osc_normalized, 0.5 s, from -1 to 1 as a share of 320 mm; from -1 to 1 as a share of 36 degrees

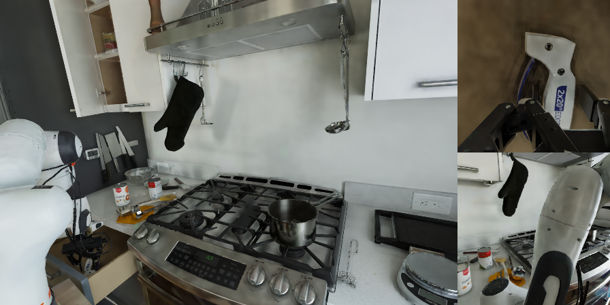R 254 548 -175, -5 3 -100, -89 46 6, 47. Camera -3 -559 546, 75 61 -24, 62 -78 -7

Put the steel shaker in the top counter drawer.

[0.007, -0.038, 0.271, 0.004, -0.002, 0.000, -0.05]
